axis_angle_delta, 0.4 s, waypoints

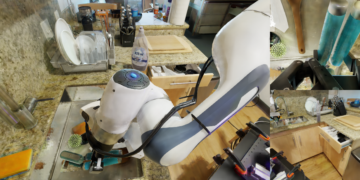R 466 625 208, 12 37 -92, -86 50 10, 51. Camera 262 617 680, 58 -44 -68, -59 -81 2

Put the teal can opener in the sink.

position: 1.6 0.7 -10.4; rotation: 0.09 0.41 0.91 5.4; gripper: 1.1
